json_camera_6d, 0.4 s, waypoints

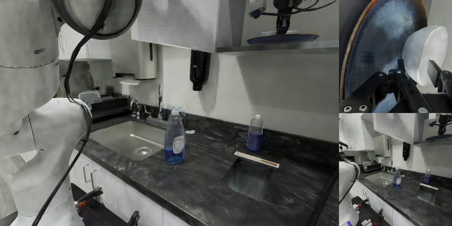R 392 -297 596, 37 30 88, 22 -95 23, 40. Camera 558, 1 -96 -27
{"arm": {"position": [0.392, -0.297, 0.596], "rotation": [-0.900, -0.107, 0.422, 0.222, -0.947, 0.234], "gripper": 0.040}}

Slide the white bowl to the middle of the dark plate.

{"arm": {"position": [0.402, -0.291, 0.611], "rotation": [-0.900, -0.126, 0.418, 0.233, -0.949, 0.214], "gripper": 0.040}}
